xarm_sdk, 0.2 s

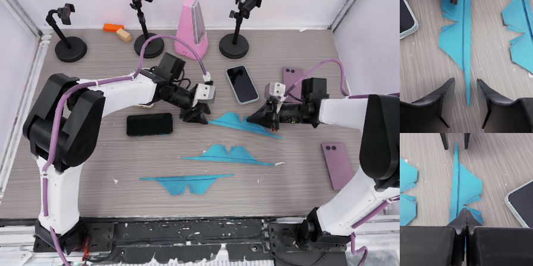R 343 -182 38, 19 92 -35, 98 -21 -3, 0. L 353 -43 34, -17 -85 -50, -98 20 1, 33. Camera 15 -13 709, 38 -1 -92, 0 -100 1
right.set_servo_cartesian([342.5, -182.4, 37.7, -175.4, -69.7, 73.6])
right.set_gripper_position(0)
left.set_servo_cartesian([353.0, -42.7, 33.9, 179.0, -59.8, -100.5])
left.set_gripper_position(324)

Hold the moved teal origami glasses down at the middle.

right.set_servo_cartesian([344.1, -191.2, 28.3, -177.6, -69.0, 75.1])
left.set_servo_cartesian([350.5, -49.6, 22.4, 178.5, -61.4, -101.4])
left.set_gripper_position(318)
